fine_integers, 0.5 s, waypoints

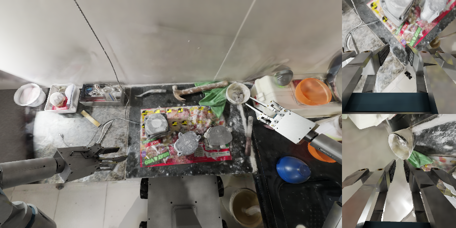R 630 -259 137, 76 38 -52, -64 41 -65, 21. L 430 290 122, 18 -35 -92, -65 -74 16, 41. Camera 390 92 683, 34 -1 -94, -2 -100 0
63043,-25942,13678,-13058,16844,-2376,2085,43041,28977,12208,26632,-9645,4247,4068

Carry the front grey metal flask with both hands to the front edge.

58152,-22200,14243,-16175,9128,-4947,3772,43624,23910,12187,24756,-11396,5703,3465
